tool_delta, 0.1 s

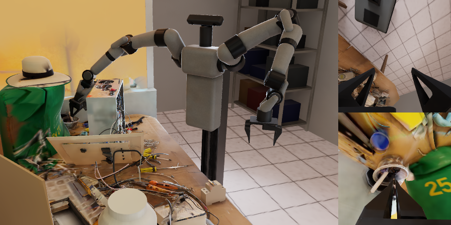R -541 638 1711, -43 90 -11, -11 -17 -98, 5. L 361 543 1160, 0 100 0, 97 0 -25, 89. Base. Camera 713, 0 34 94, 100 0 0

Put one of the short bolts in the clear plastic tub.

R495502502499500501495 L500500500500500500500
